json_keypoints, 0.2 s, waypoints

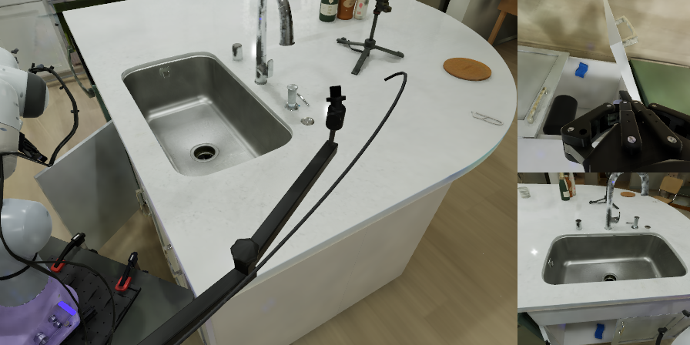R 472 498 619, 35 -20 -92, 51 86 1, 0. Camera -184 -617 1522, 67 24 -70, 34 -94 0
{"arm": {"points": [430.2, 521.6, 729.2, 466.8, 489.0, 619.2, 477.2, 506.4, 619.4]}}

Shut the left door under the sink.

{"arm": {"points": [446.6, 565.6, 713.9, 482.4, 531.1, 604.2, 493.1, 548.1, 604.2]}}
